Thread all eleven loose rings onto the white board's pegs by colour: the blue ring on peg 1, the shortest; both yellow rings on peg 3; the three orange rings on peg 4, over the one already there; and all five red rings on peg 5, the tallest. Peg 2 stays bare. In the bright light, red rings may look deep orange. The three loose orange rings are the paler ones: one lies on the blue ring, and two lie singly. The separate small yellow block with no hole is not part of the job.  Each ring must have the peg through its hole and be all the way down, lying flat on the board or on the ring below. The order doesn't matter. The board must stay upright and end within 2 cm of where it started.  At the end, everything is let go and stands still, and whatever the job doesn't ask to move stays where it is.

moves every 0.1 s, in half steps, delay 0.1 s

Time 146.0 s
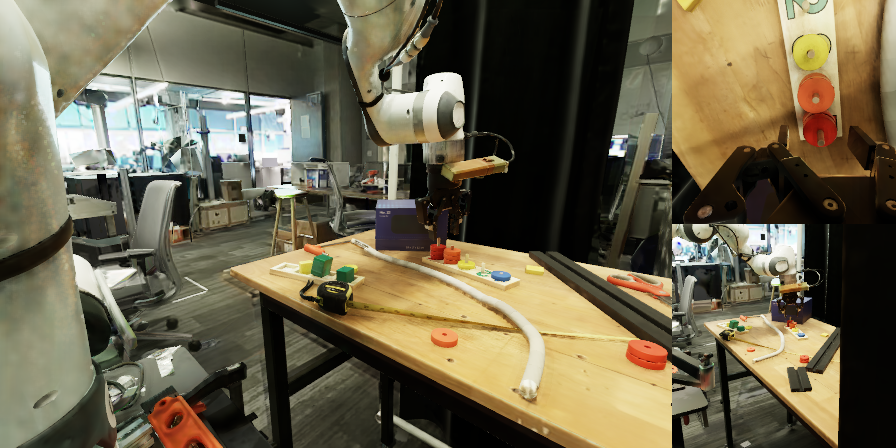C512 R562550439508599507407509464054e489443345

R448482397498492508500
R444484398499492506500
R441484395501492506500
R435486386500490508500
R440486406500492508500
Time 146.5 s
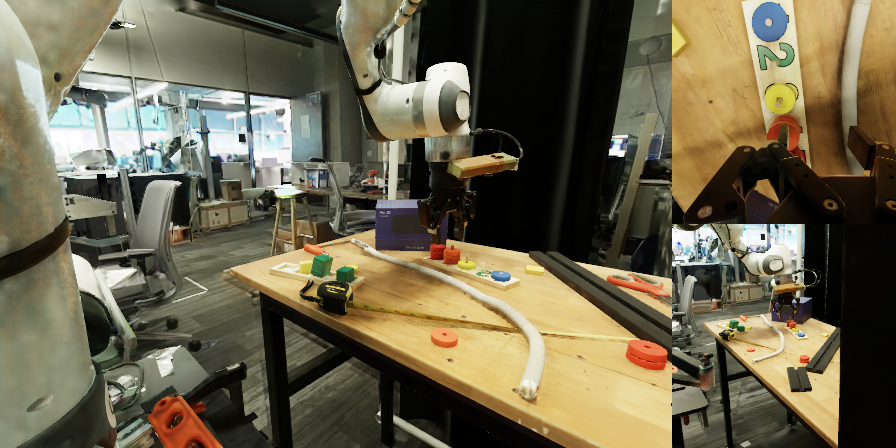C512 R559550424507600504408508461054e486433337

R439484403500492508500
R437484401503492507500
R434486390503492507500
R442488408503494507500
R441486402501494506500
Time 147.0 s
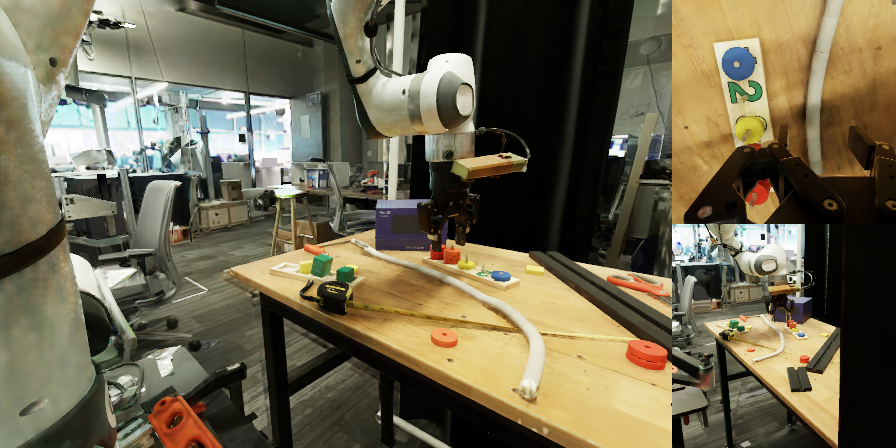C512 R555549410505600503409506458054e482426330

R440486399501492506500
R436488390501490506500
R442488408503492507500
R441488404503494505500
R439490401501494504500
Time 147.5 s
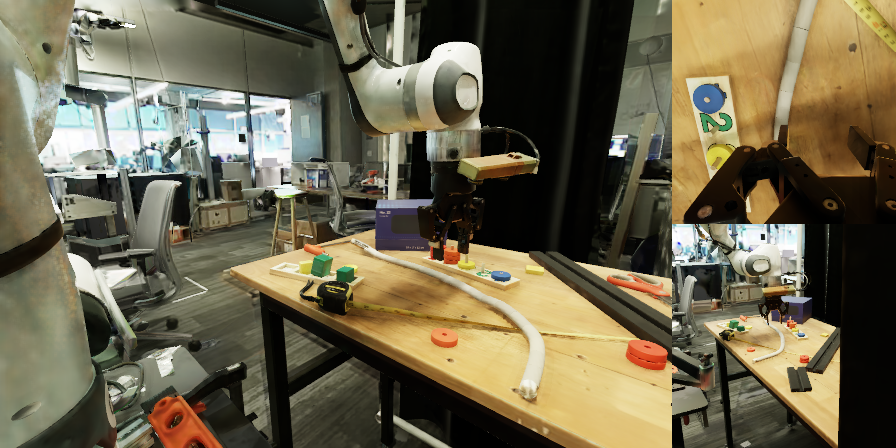C512 R551549397504600502411504455054e478421324

R436492390501492504500
R441492410501494504500
R443494404501494504500
R442496400501492504500
R438500389501492504500
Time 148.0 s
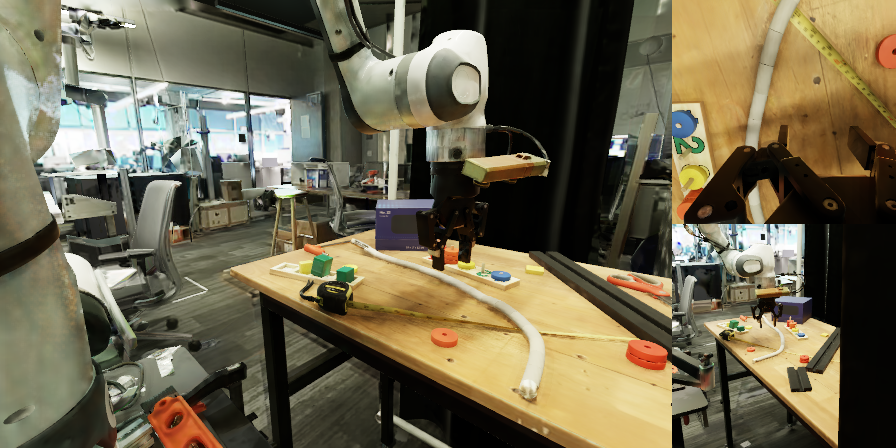C512 R547549383503600501412503452054e472416318

R446498407501494504500
R447506405501494502500
R448512407501494502500
R448518407501494502500
R452516419
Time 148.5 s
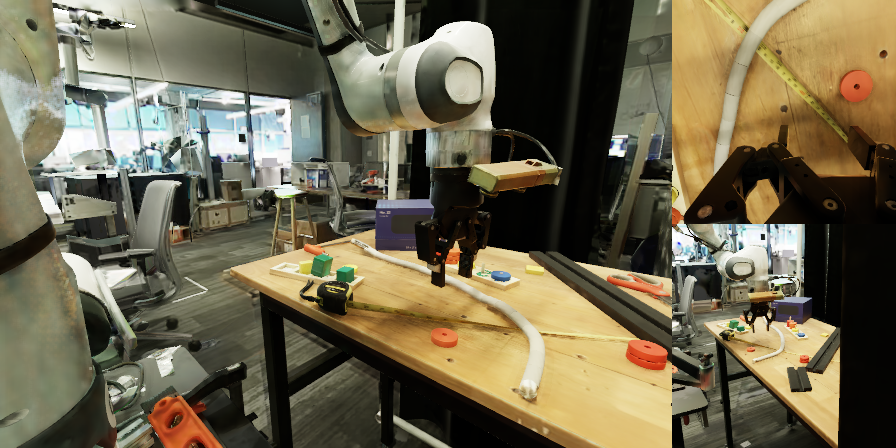C512 R542552370501600500414501448054e468414314

R457518432
R460520445501496502500
R462522452
R466520455
R468520460
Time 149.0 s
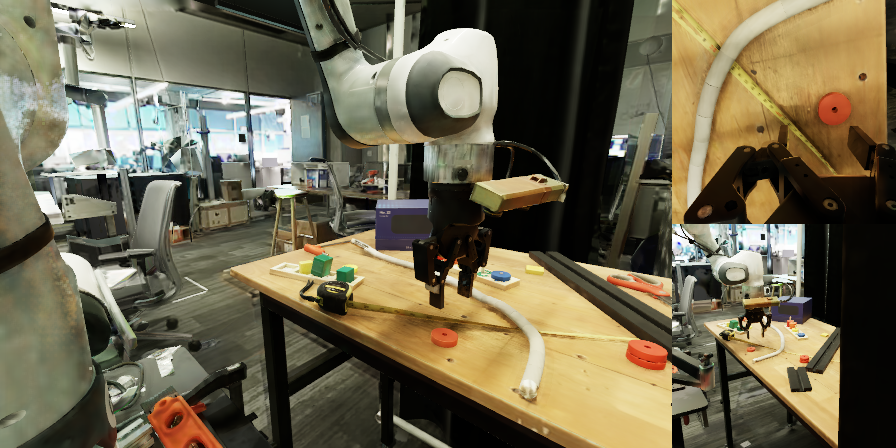C512 R540556364501600500415501447054e467413313

R471514464
R472516469
R475520474499498504500
R475524474
R477526476
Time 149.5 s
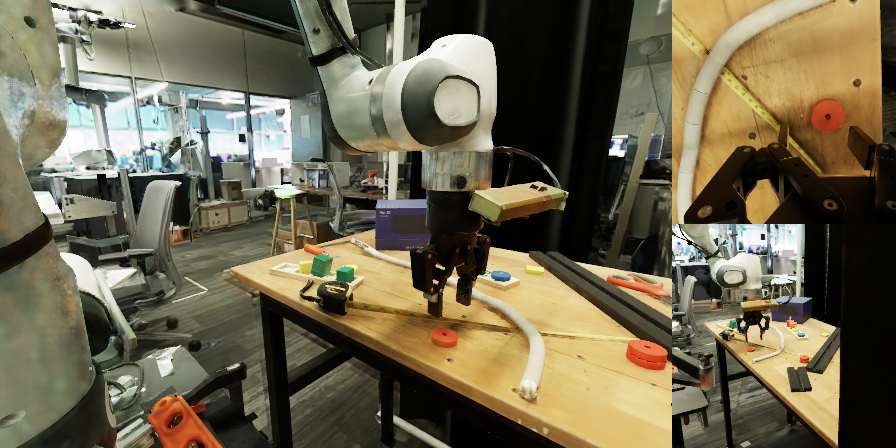C512 R539558362501600500415501447054e468414313

R479520476
R481514477
R481508475
R483506475
R483504475
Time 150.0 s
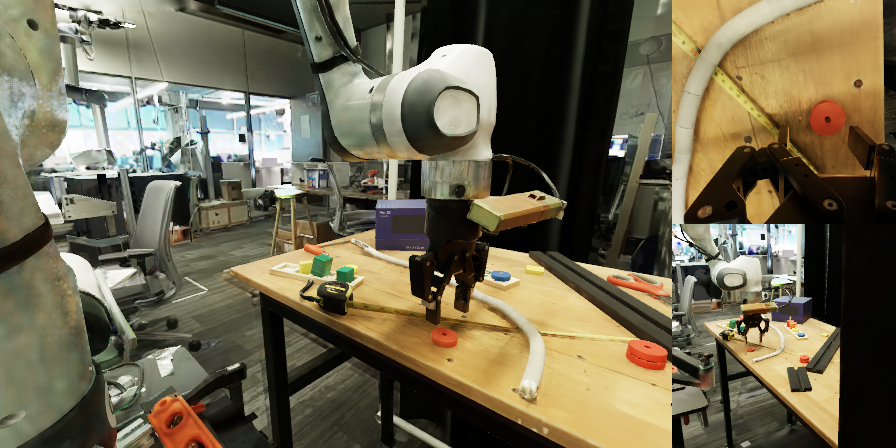C512 R539560362500600500415500447054e469414313

R483504477
R483504477
R485500484
R488496491
R492492498
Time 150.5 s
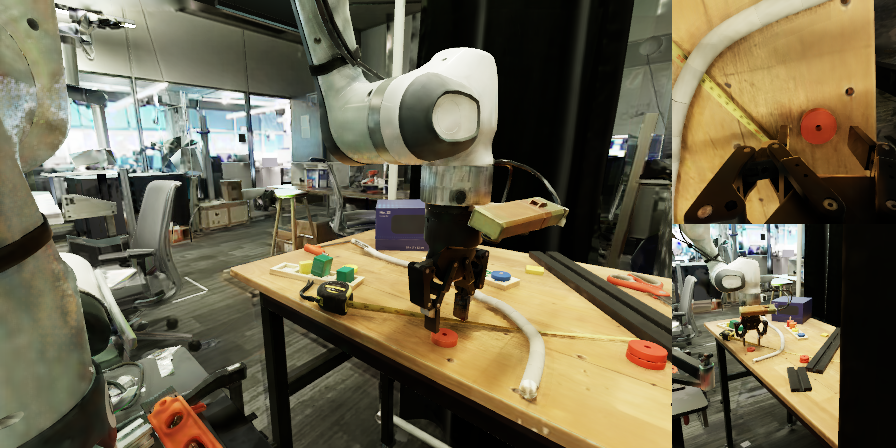C512 R537562359499600499416499446054e469414313

R495490503
R497492503
R497494503
hold
hold
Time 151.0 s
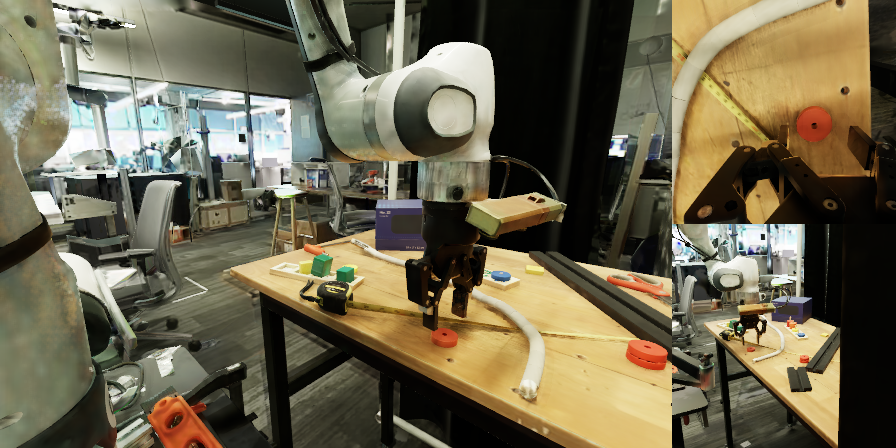C512 R536560359500600500416500446054e468413312

hold
hold
hold
R500512500
R500518500
R500524500
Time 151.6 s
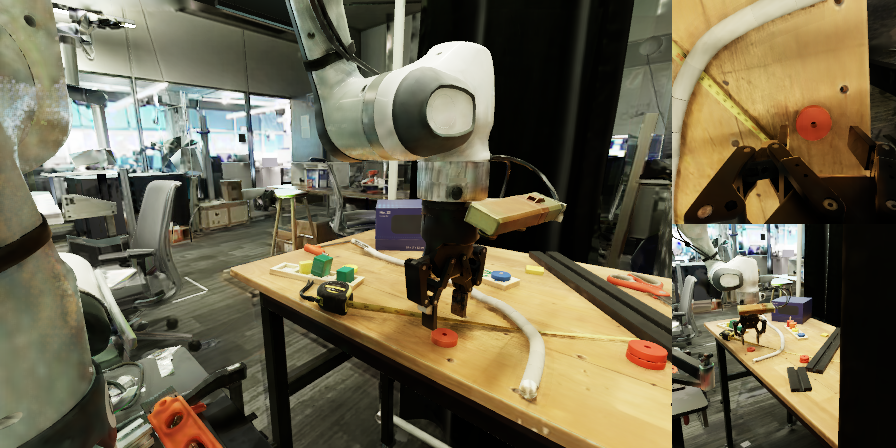C512 R536560359500600500416500446054e468414312

R502528500
R505530503
R507532504
R509534504
R509528504
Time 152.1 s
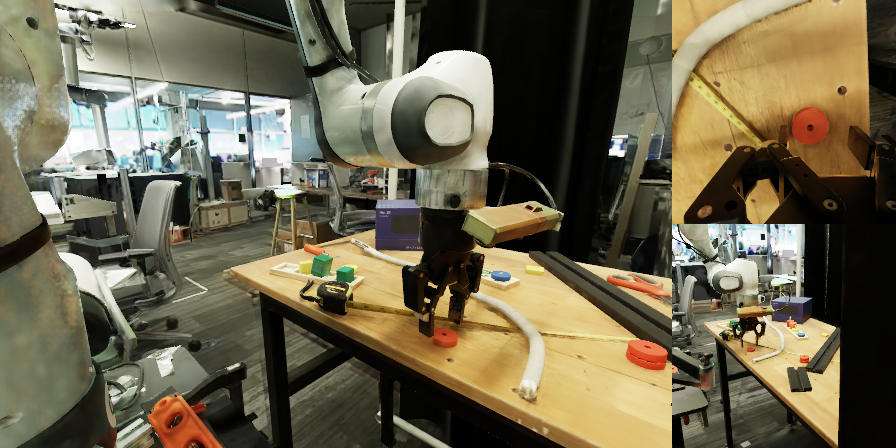C512 R535563359499600500416499446054e469414313

R510522502
R512516503
R512512503
R512510503
R512510503
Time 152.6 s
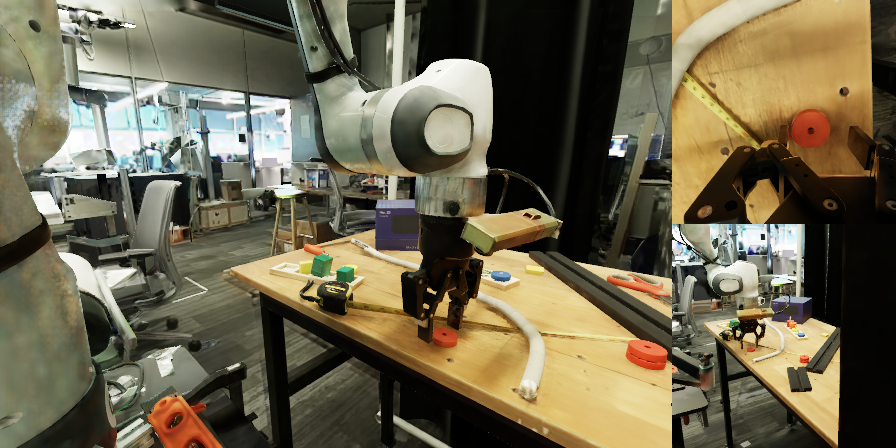C512 R535565359499600500416499446054e471415314

R510510502
R510510500
R508506500
R508502500
R506500499
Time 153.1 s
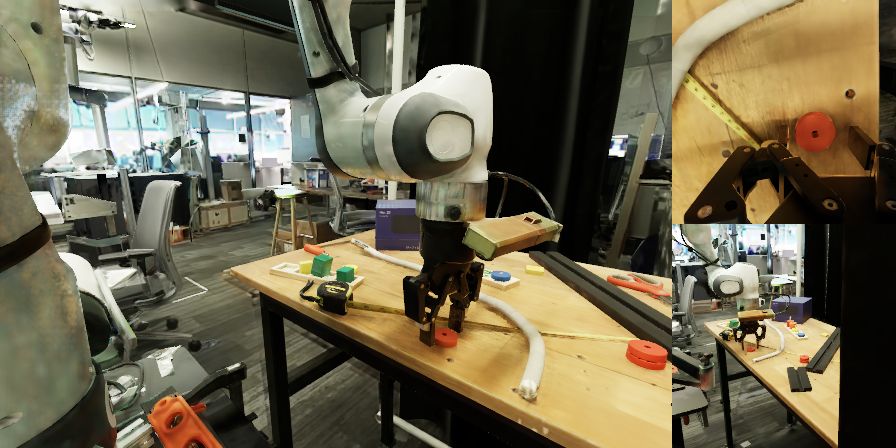C512 R536566359499600500416499446054e472416314

hold
hold
hold
R496498501
R496498501
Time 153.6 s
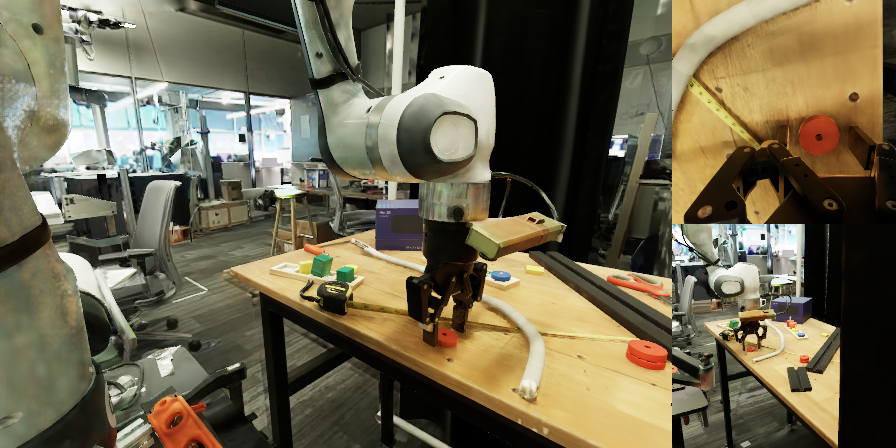C512 R537566359500600500416500446054e473416314

R496498501
R496498501
R496498501
R496498501
R498500500500500500468
R498500500500500500468
R499500498500500500471
R499500498500500500481
R499484498500500500486
